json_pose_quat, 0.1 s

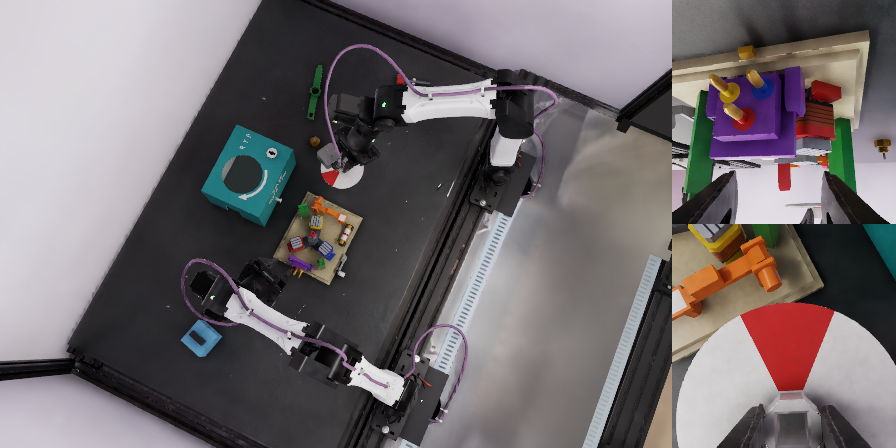R 354 -120 126, 19 44 -88, 89 -45 -3, 22. L 382 167 94, -20 -68 -70, 96 -28 1, 35. Camera 192 275 1369, 9 -20 -98, -90 -43 0
{"right": {"position": [0.354, -0.120, 0.126], "rotation": [0.141, -0.827, -0.505, -0.202], "gripper": 0.022}, "left": {"position": [0.382, 0.167, 0.094], "rotation": [0.233, 0.740, 0.552, -0.307], "gripper": 0.035}}

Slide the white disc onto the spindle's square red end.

{"right": {"position": [0.361, -0.080, 0.139], "rotation": [0.138, -0.813, -0.523, -0.217], "gripper": 0.000}, "left": {"rotation": [0.232, 0.740, 0.552, -0.308]}}
